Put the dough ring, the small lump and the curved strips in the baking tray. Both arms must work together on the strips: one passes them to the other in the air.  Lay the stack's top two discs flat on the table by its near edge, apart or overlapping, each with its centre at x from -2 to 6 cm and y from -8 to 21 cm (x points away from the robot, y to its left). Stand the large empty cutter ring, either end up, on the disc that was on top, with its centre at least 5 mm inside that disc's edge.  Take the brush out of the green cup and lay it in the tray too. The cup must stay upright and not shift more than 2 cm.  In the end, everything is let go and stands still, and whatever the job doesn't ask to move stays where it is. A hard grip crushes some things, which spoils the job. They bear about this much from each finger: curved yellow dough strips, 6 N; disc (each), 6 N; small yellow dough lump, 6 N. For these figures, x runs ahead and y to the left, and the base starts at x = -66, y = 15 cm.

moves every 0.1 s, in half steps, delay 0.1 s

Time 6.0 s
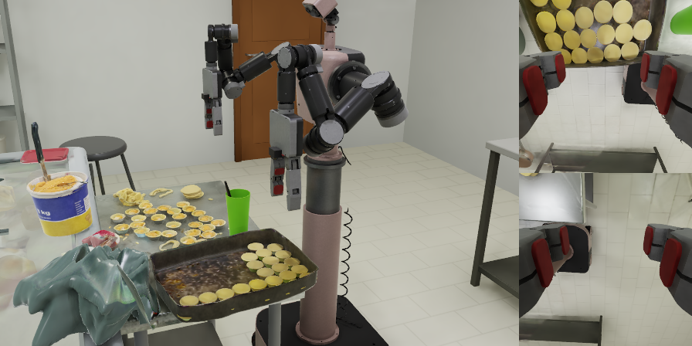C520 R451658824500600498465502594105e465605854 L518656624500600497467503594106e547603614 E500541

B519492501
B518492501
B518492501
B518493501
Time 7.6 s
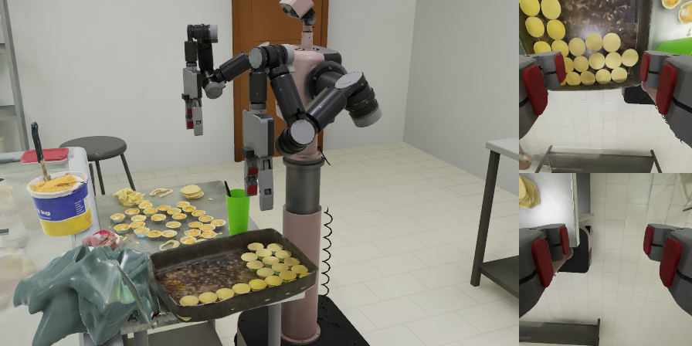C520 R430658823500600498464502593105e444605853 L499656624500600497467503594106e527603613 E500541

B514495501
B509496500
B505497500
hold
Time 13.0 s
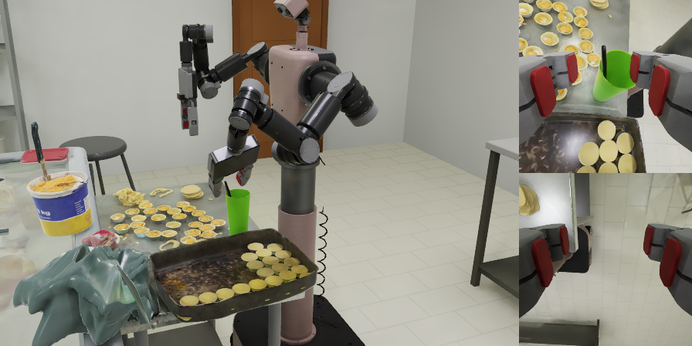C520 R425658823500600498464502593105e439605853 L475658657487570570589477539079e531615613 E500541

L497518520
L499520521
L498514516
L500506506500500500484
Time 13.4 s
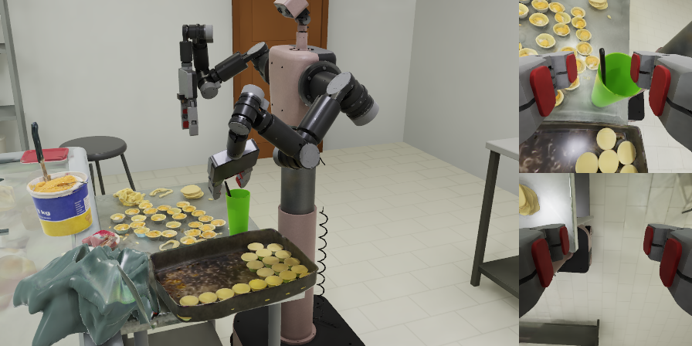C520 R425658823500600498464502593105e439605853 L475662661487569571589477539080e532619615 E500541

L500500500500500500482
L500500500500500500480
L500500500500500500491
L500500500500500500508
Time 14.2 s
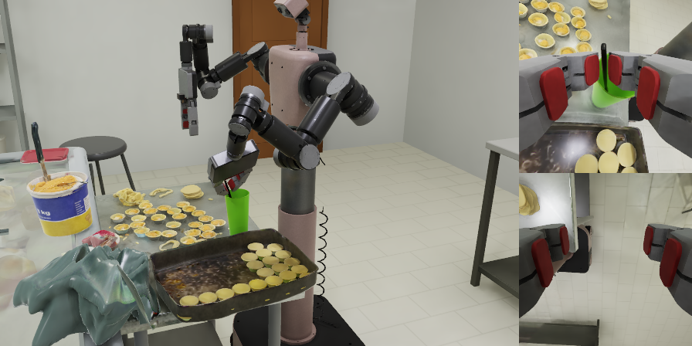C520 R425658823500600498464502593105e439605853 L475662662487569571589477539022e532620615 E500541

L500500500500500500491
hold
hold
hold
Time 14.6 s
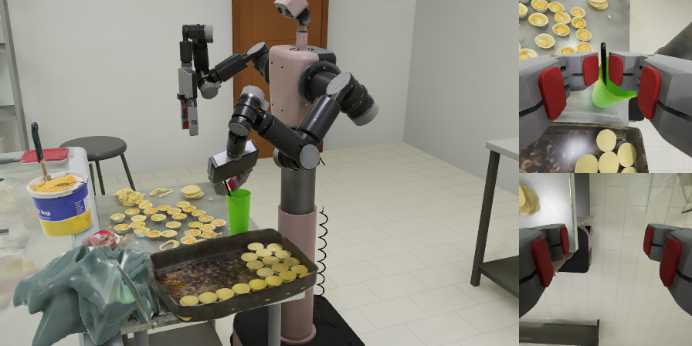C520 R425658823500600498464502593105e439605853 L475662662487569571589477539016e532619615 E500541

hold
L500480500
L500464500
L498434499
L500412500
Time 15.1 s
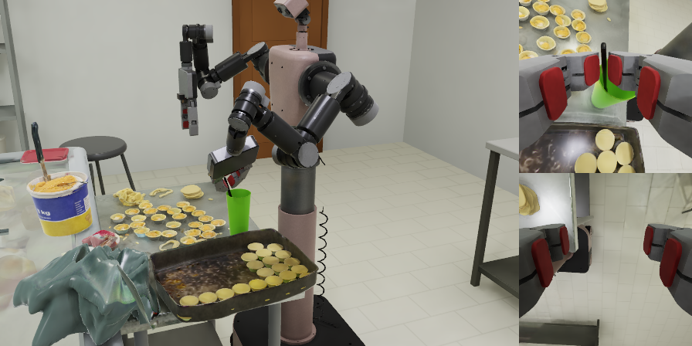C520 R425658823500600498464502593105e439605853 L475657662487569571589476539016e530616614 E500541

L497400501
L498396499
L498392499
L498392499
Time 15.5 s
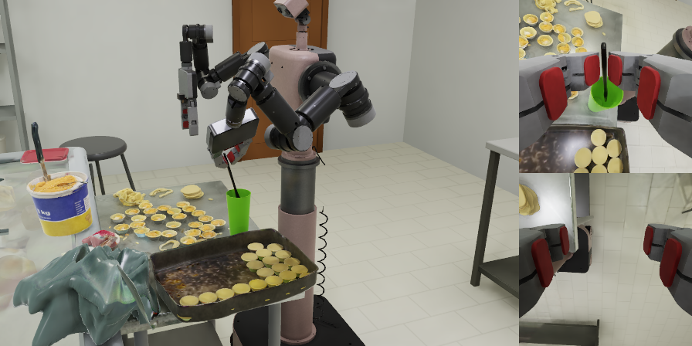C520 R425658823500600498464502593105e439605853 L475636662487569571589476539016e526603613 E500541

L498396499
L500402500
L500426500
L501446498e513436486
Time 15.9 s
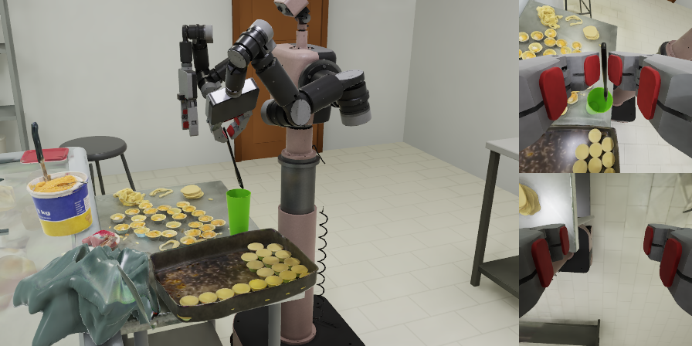C520 R426658823500600497464503593105e440605854 L475616662487569571589477539016e524586611 E500541

L501472498e510462491
R500506500 L501492498
R498512499
R498512499
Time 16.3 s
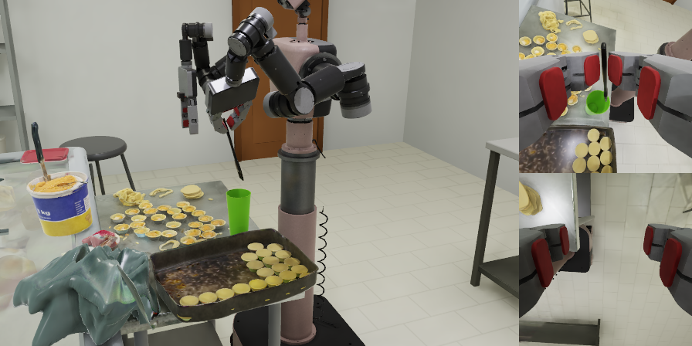C520 R426657823501600497464503593105e441603854 L475611662487569571589477539016e526579610 E500541

R500510500
R500506500
hold
hold
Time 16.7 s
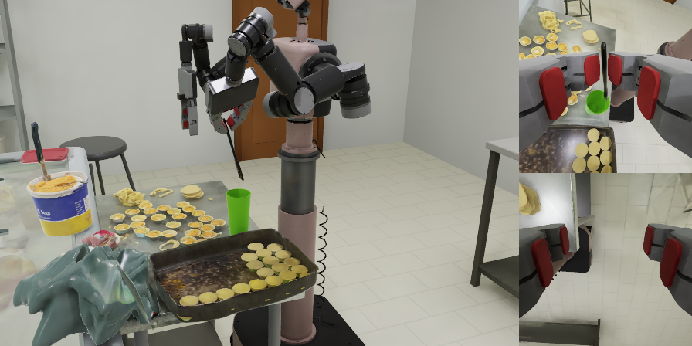C520 R426658823501600497464503593105e441604855 L475611662487569571589477539016e526579610 E500541

hold
Le500500500
L496502501501496498500e499504502
L492506499502492494500e497508501
L487508500503488492500e497512503
L483510500503484491500e496516505
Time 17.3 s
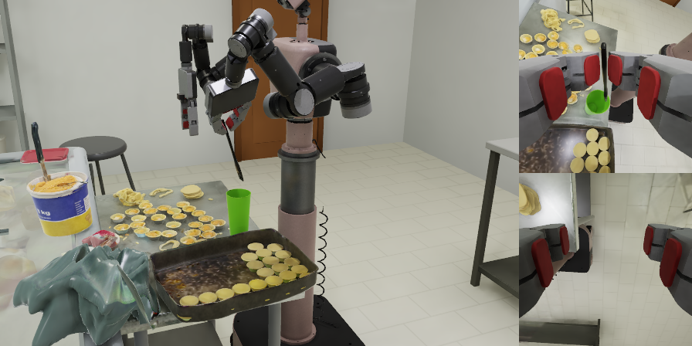C520 R426658823501600497464503593105e441604855 L474612662486569571587474542016e526580610 E500541

L478512501504482489500e496520505
L477514500507478487500e495524507
L475518500507474486500e495532507
L471520498508470482500e495534509
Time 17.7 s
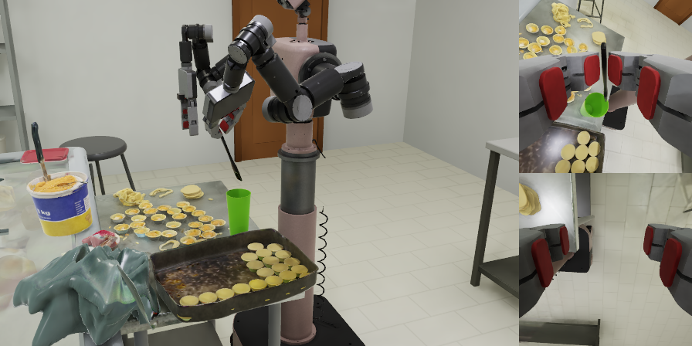C520 R426658823501600497464503593105e441604855 L469615662481568571577465554016e525585611 E500541

L467520497511466481500e496534511
L463520496513464481500e496538511
L462524493514462479500e498540512
L463526491517460476500e499540515
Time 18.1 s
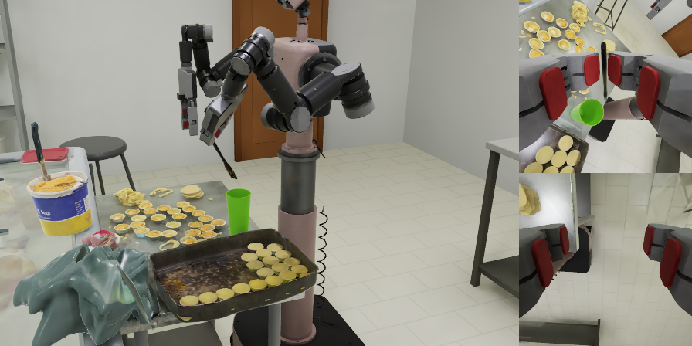C520 R426658823501600497464503593106e441604855 L462619660473565571554450567016e524593613 E500541

L462526487519456475500e500544517
L461528484522454474500e502546518
L462530480524452473500e504548520
L464534475525450471500e505548521
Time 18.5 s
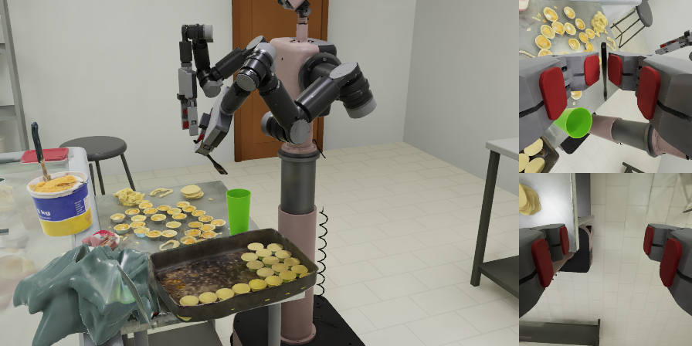C520 R426658823501600497464503593106e441604855 L453625657462561569518432571016e524602617 E500541

L468536472527448471500e507548523
L469538468530446470500e510550525
L473540463532444469500e512548525
L477544456534444469500e514546526
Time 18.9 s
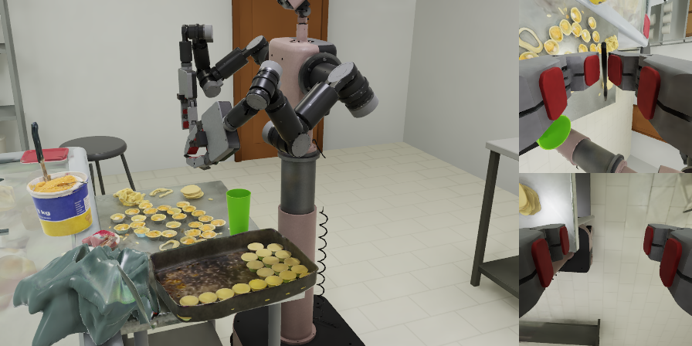C520 R425658823501600497464503593106e441604855 L446633650448557563475419553016e526612622 E500541

L484546450536444470500e516546527
L491550446537442468500e518544527
L496554444537442468500e519544530
L504558440538442471500e523544531
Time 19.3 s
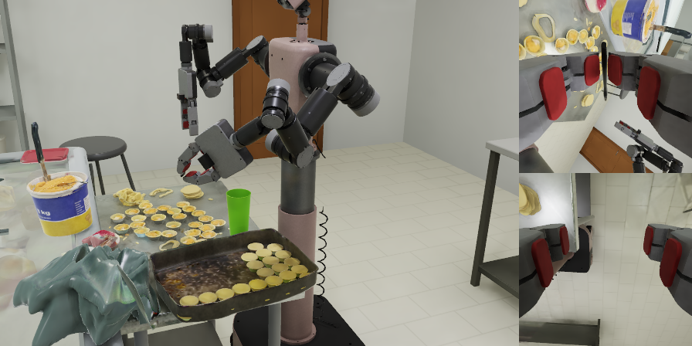C520 R425658823501600497464503593106e441604855 L443643639436555553441420512016e530622628 E500541

L513560439537440473500e524542534
L522562438537440473500e524540534
L529562436539442473500e525534530
L535564436536444475500e525530530
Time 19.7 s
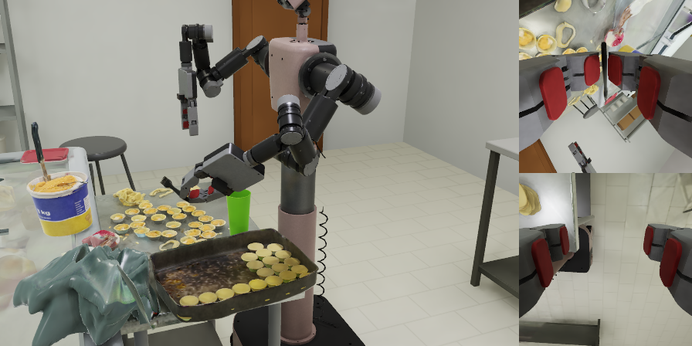C520 R425658823501600497464503593106e441604855 L446656626427557539431438461016e535630634 E500541

L543564437533444478500e525530532
L550562441533444480500e527528533
L555560445533446480500e526524528
L558558448529450483500e525520526
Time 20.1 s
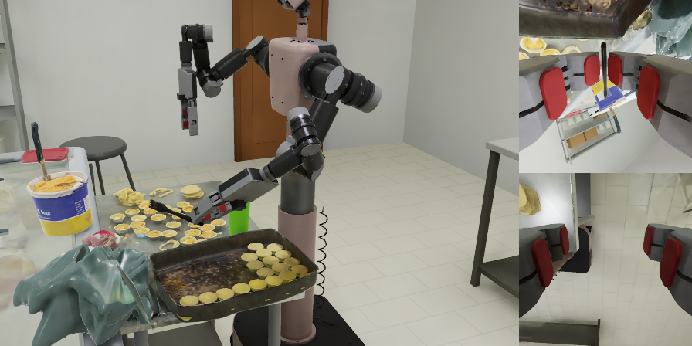C520 R425658823501600497464503593106e441604855 L456669612424561522448464422016e540636641 E500541

L560554451527454484500e523518525
L561550458524456485500e522516522
L559544464521460488500e519514524
L555538469518464490500e519512519
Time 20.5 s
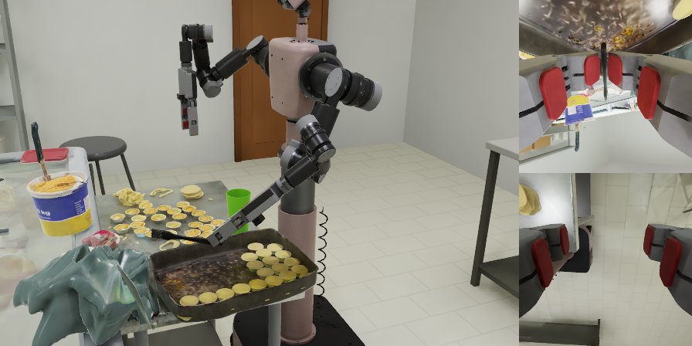C520 R425658823501600497464503593106e441604855 L468680603426567509475486404016e544640646 E500541

L550532471516468491500e516510516
L544526477512474491500e514508515
L536520483508480494500e511506512
L525514490506486496500e507504509
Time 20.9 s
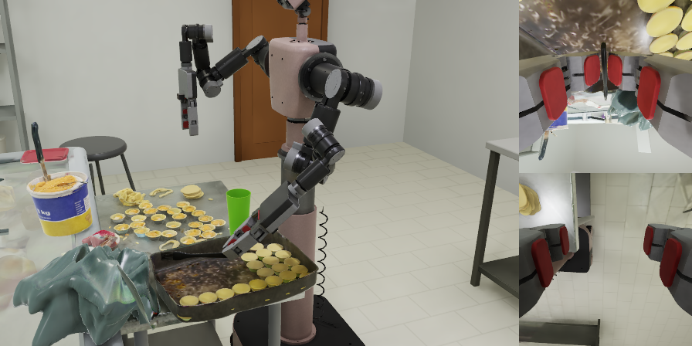C520 R425658823501600497464503593106e441604855 L478687597430571501497497400016e548642649 E500541

L515508495505490498500e504502506
L505504498e501500503
hold
hold
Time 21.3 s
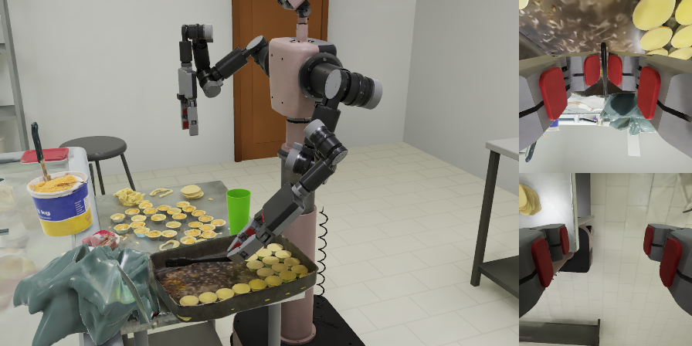C520 R425658823501600497464503593106e441604855 L481688596431572498503500400016e549643650 E500541

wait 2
L498514499e502502505
L496554499e510506520
L499586502e514508532
L506576506e512506527
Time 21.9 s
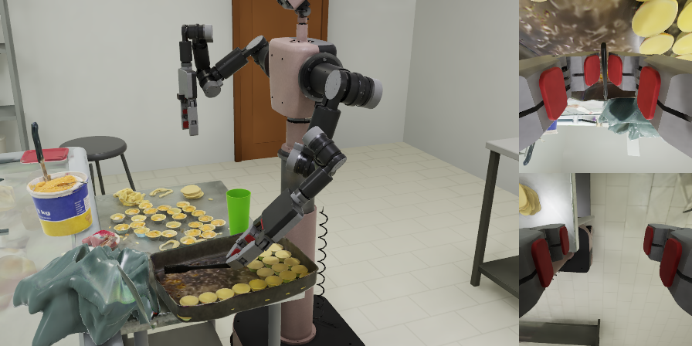C520 R425658823501600497464503593106e441604855 L480695595430572498503500400016e550644653 E500541

L505536504e507502511
L502508501
hold
hold
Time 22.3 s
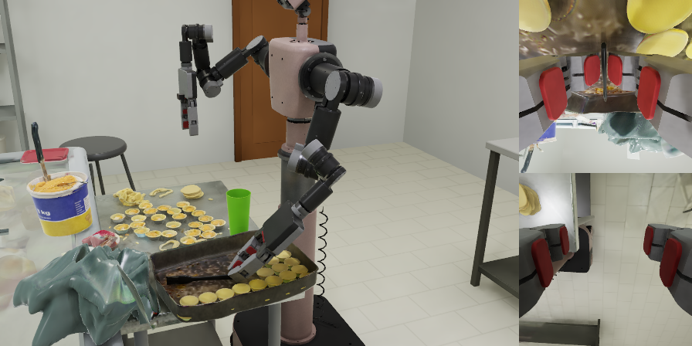C520 R425658823501600497464503593106e441604855 L481703596431572498503501400016e551644656 E500541

hold
L500500500
L500502500
L500502500498502499514
L500500500498502499514
L500500500500500500516
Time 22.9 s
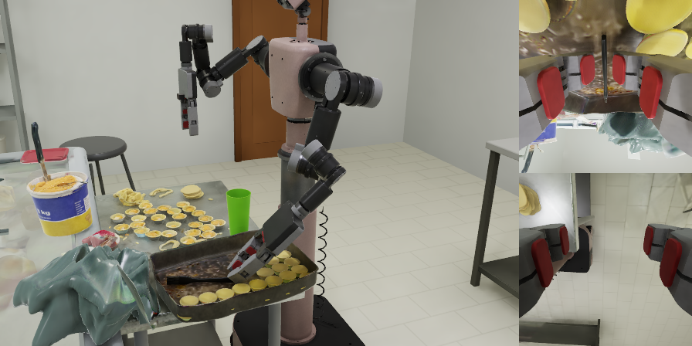C520 R425658823501600497464503593106e441604855 L481703596431572498503500400028e551645656 E500541

L500500500500500500512
L500484500
L500466500
L499436497500500500518
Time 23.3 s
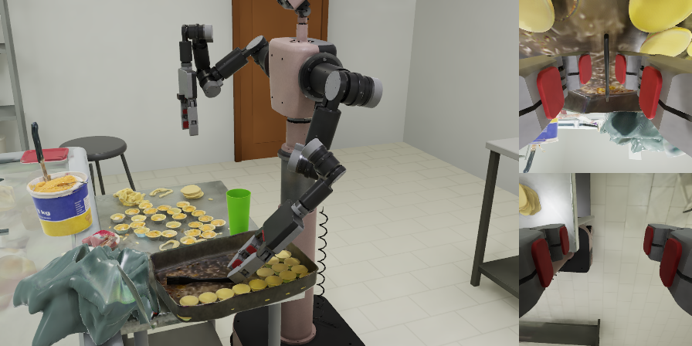C520 R425658823501600497464503593106e441604855 L481701596431572499502500400038e550644655 E500541

L499416497500500500520
L497408497497500501525e451472464
L497410497497500501519e446466462
L495428496499500502515
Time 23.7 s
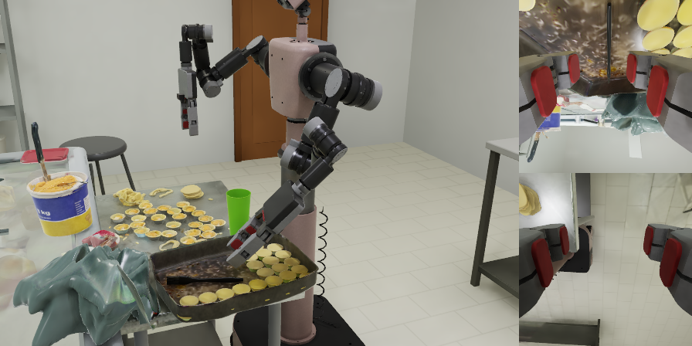C520 R425658823501600497464503593106e441604855 L482685597431573499502501400073e544641649 E500541

L498448495499500502508
L499474497
L499490497e488492498
Le491494501
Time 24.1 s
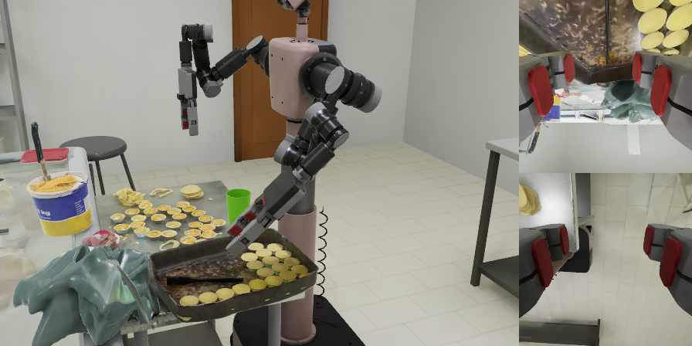C520 R425658823501600497464503593106e441604855 L481676596431572499502500400083e539637644 E500541

hold
hold
hold
hold
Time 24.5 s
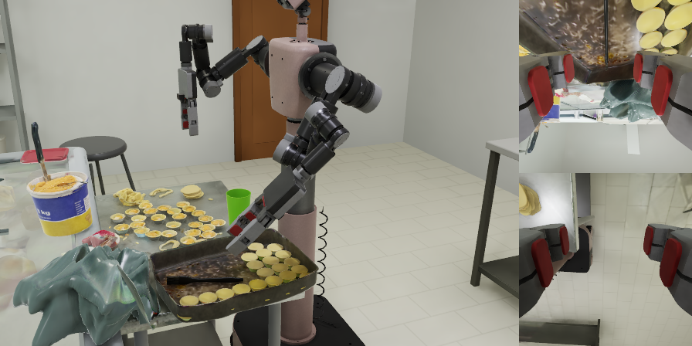C520 R425658823501600497464503593106e441604855 L481676595431572498503500400084e538636644 E500541

hold
hold
hold
hold
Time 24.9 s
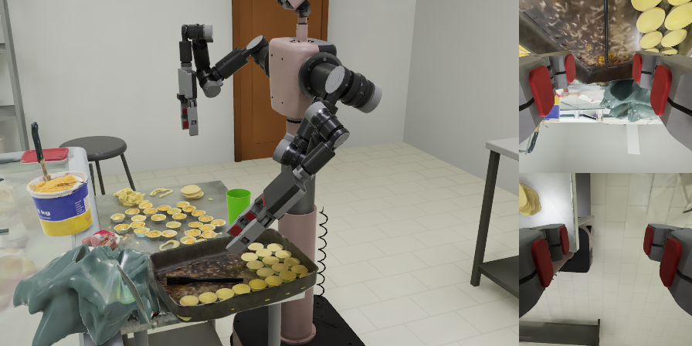C520 R425658823501600497464503593106e441604855 L481676595431572498503500400084e538636644 E500541

hold
L500500500500500500505
hold
hold
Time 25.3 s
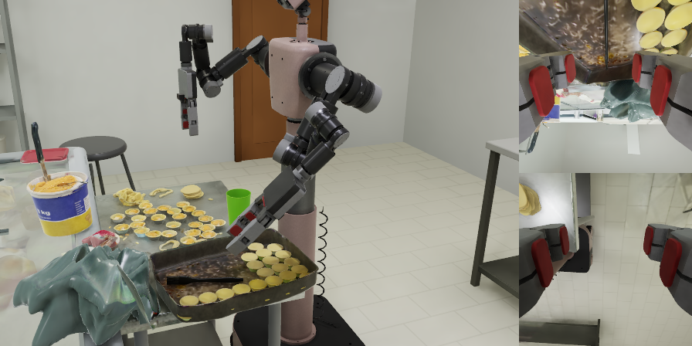C520 R425658823501600497464503593106e441604855 L481676596431572498503500400084e538636644 E500541

hold
hold
hold
hold
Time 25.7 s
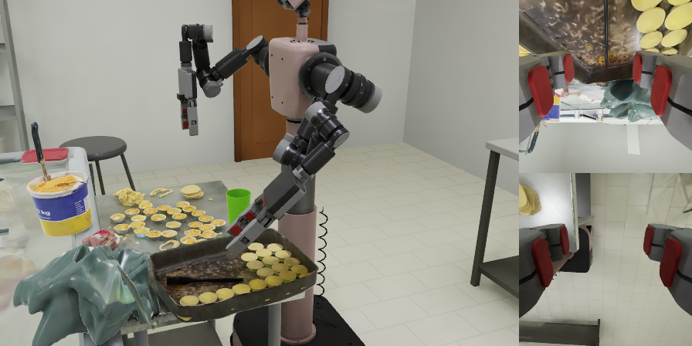C520 R425658823501600497464503593106e441604855 L481676596431572498503500400083e538636644 E500541

hold
hold
hold
hold
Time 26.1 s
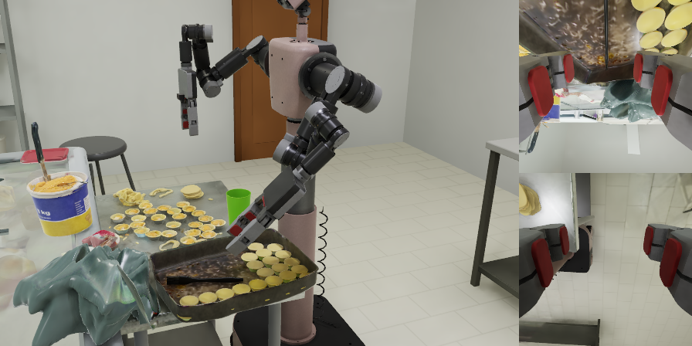C520 R425658823501600497464503593106e441604855 L481676596431572498503500400084e538636644 E500541

hold
hold
hold
hold
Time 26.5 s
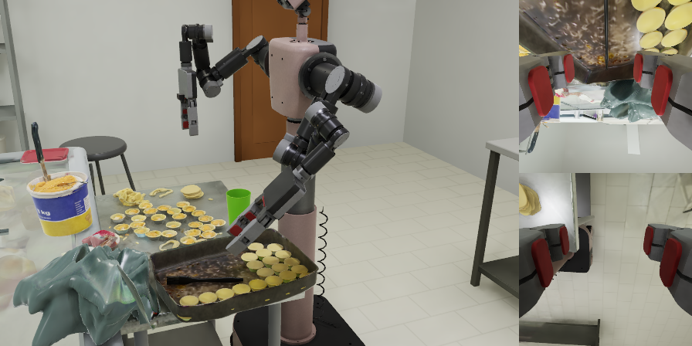C520 R425658823501600497464503593106e441604855 L481676596431572498503500400085e538636644 E500541

hold
hold
hold
hold
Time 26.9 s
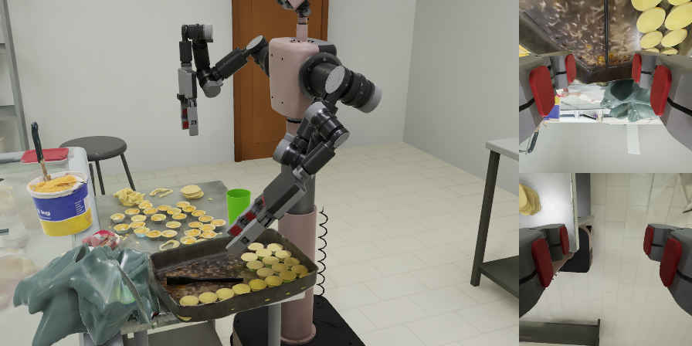C520 R425658823501600497464503593106e441604855 L481676596431572498503500400084e538636644 E500541

hold
hold
hold
hold
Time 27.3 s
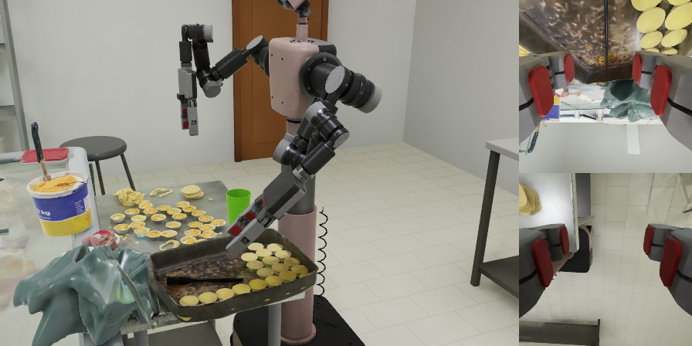C520 R425658823501600497464503593106e441604855 L481676596431572498503500400085e538636644 E500541

hold
hold
hold
hold
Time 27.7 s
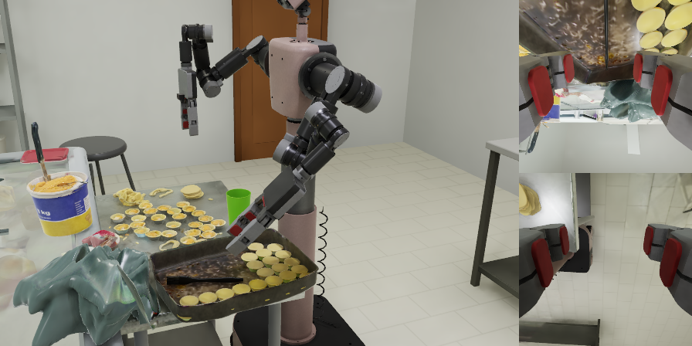C520 R425658823501600497464503593106e441604855 L481676596431572498503500400084e538636644 E500541

hold
hold
hold
hold
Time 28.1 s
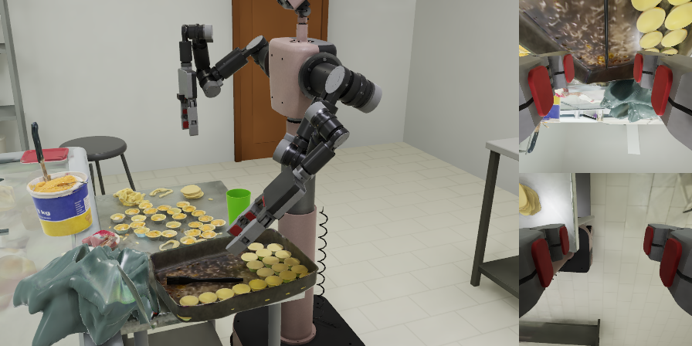C520 R425658823501600497464503593106e441604855 L481676596431572498503500400085e538636644 E500541

hold
hold
hold
R501502496500502500500e501500498 L500500500500500500505
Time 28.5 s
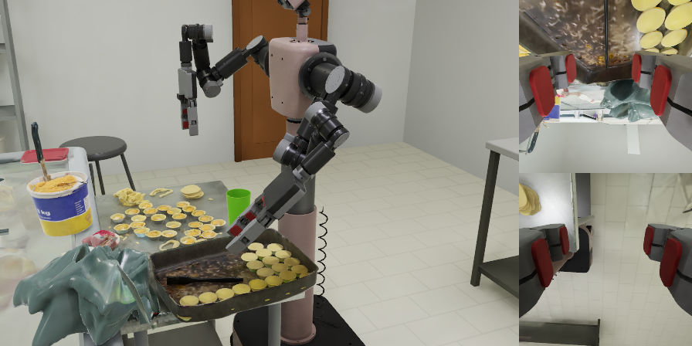C520 R425658823501600497464503593106e441604854 L481676596431572498503500400083e538636644 E500541

R503506484499508497500e500504494
R505512468496518494500e500506487
R508518452494526492500e502510482
R510524440495534490500e502512475
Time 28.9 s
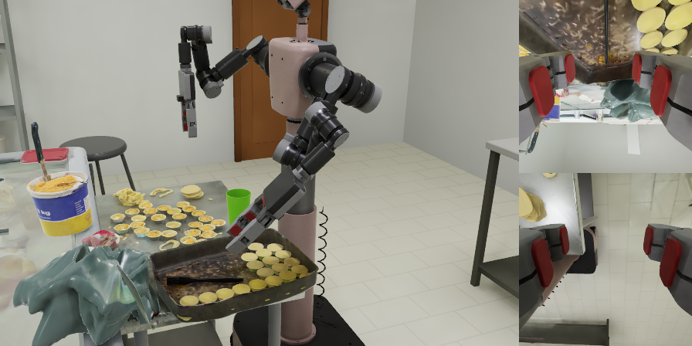C520 R426660818502600495474505596106e441605853 L481676596431572498503500400084e538636644 E500541

R512528430496540488500e504514470
R513532422496544488500e506516466
R513534415496548488500e507516462
R512538411496550486500e509518461
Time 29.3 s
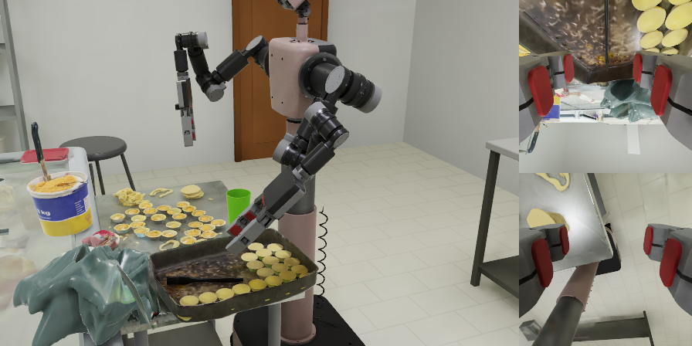C520 R428666803508599490506510599106e442608846 L481676596431572498503500400083e538636644 E500541

R512540411499552485500e510516459 L500498500500500500505
R512542411501554485500e511516457
R511544413502552488500e515516458
R510544417501550490500e515516458
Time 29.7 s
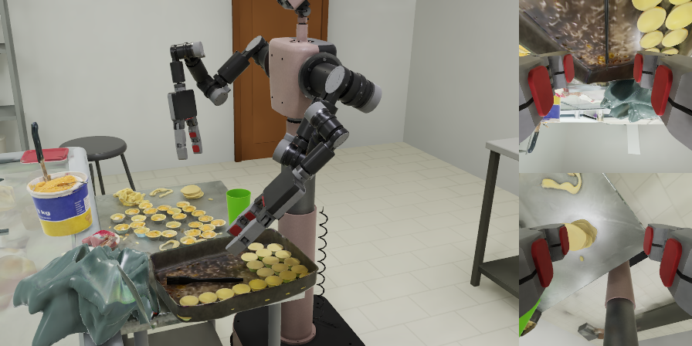C520 R430675783513598484546508588106e444611838 L481676596431572498503500400084e538636644 E500541

R508540422501548490500e516514461
R508540429503546492500e516512461
R506536434504542495500e517510464
R505532443502536494500e514508467
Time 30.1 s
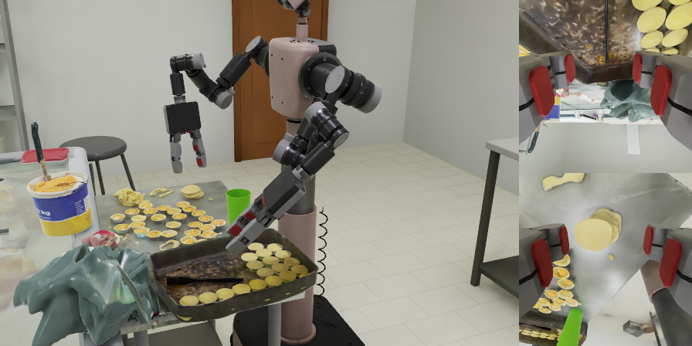C520 R431684767512597481575504566106e447614830 L481676596431572498502500400084e538636644 E500541

R504528451502530494500e514506473
R505522461501524496500e510504478 L500500500500500500505
R504514472501518498500e507504486
R502508484500510500500e505502491
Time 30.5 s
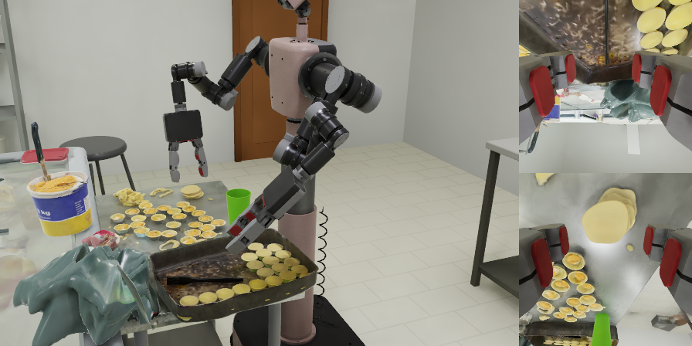C520 R432689758511597479587500549106e450615825 L481676596431572498503500400084e538636644 E500541

R502504494e501500496
hold
hold
hold
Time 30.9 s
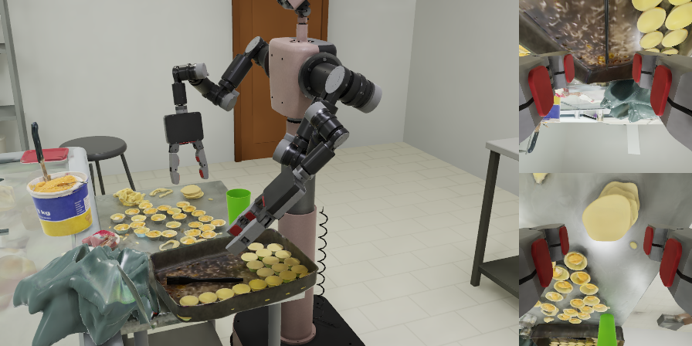C520 R432690756510597479589500546106e450616824 L481676596431572498503500400084e538636644 E500541

hold
hold
hold
hold
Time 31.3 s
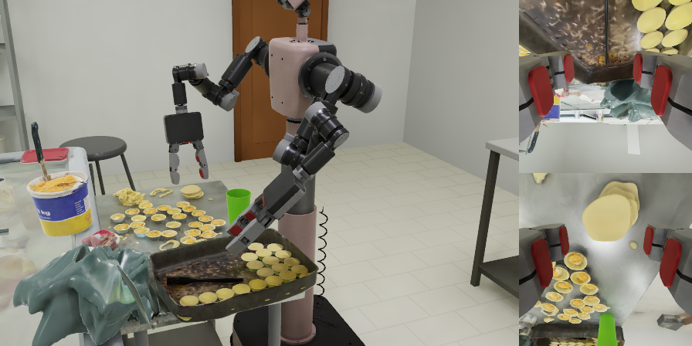C520 R432690756510597479589500546106e450616824 L481676596431572498503500400083e538636644 E500541

hold
hold
hold
hold
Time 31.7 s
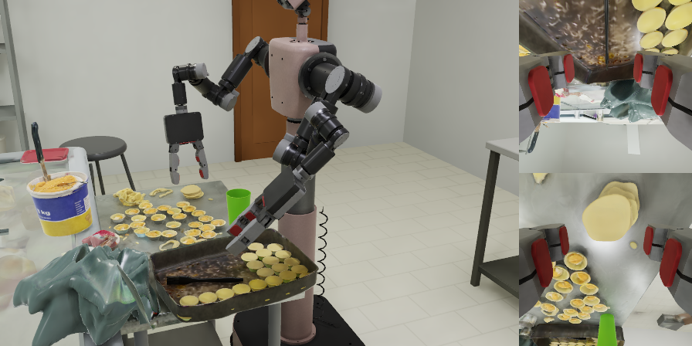C520 R432690756510597479589500546106e450616824 L481676596431572498503500400085e538636644 E500541

hold
hold
hold
hold
